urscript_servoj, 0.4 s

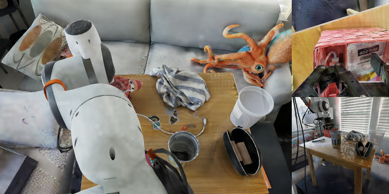R joints 12 18 18 -101 -11 121 124, 582 293 54, 7 -3 -100, 100 1 7, 50. Camera 143 24 800, 53 13 -84, 25 -97 1
servoj([0.2102, 0.3092, 0.3107, -1.7684, -0.1910, 2.1074, 2.1729])
rq_move(110)

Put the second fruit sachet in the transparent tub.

servoj([0.1986, 0.3524, 0.3171, -1.6966, -0.1542, 2.0644, 2.1201])
rq_move(87)
